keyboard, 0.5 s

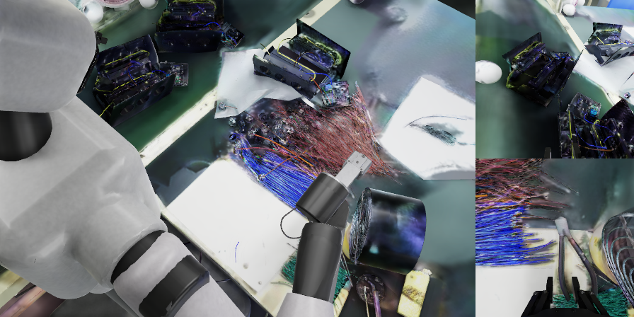R 188 910 348, 16 97 18, 74 0 -67, 24. L -368 828 840, 72 63 30, 53 -21 -82, 30. Camera 973, 0 87 49, 100 0 0

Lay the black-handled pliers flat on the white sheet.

R> d4 f12 w5 x1
